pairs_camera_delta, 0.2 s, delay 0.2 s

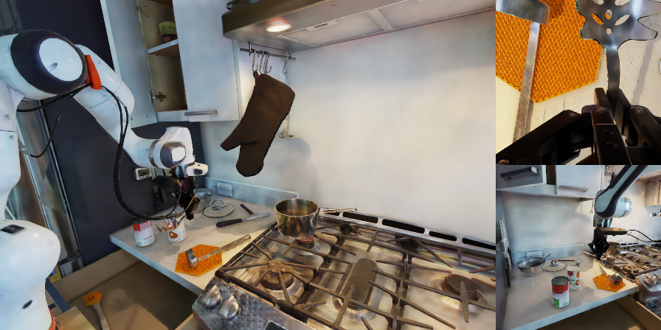R -225 198 941, 6 96 28, -73 -14 67, 10. Camera 563, -8 -97 -25

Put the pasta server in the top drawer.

position x=-7 y=-4 z=-24 rotation rx=-1.6 ry=+1.2 rz=-0.7 grip=-10
